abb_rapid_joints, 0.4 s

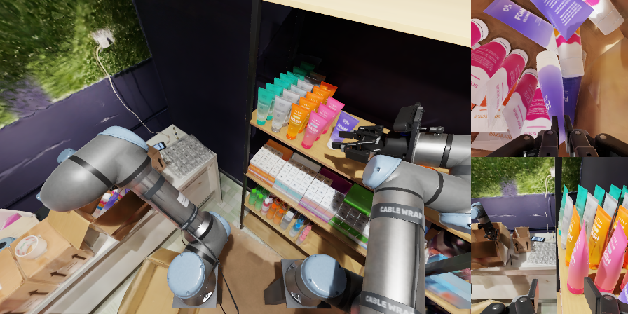R joints -115 -55 -119 -71 151 -61, 306 -245 675, 57 70 -44, 77 -63 0, 53. L joints -27 -129 -90 -66 76 -41, 450 660 167, 12 -33 -94, 96 27 2, 10. Camera -92 57 1097, 62 0 -78, 0 -100 0
T_ROB_R: MoveAbsJ [-115.2,-54.7,-118.6,-70.9,150.9,-61.3], vmax, fine, tool0;
T_ROB_R: g_MoveTo 52.9;
T_ROB_L: MoveAbsJ [-26.7,-128.6,-90.1,-65.7,75.7,-40.8], vmax, fine, tool0;
T_ROB_L: g_MoveTo 10.0;

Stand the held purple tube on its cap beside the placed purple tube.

T_ROB_R: MoveAbsJ [-75.7,-53.6,-126.2,-37.7,133.9,-28.1], vmax, fine, tool0;
T_ROB_R: g_MoveTo 54.6;
T_ROB_L: MoveAbsJ [-25.8,-123.3,-74.9,-90.4,78.6,-33.7], vmax, fine, tool0;
T_ROB_L: g_MoveTo 0.0;
